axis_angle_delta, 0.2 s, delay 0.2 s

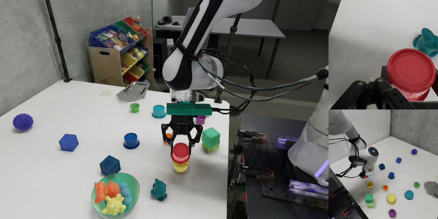R 421 55 148, -8 41 -91, 97 25 3, 57. Camera 349 561 659, 21 -81 -55, -97 -25 0

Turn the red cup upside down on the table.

position: -7.4 6.6 -8.7; rotation: 0.95 0.32 0.02 23.6; gripper: 1.7
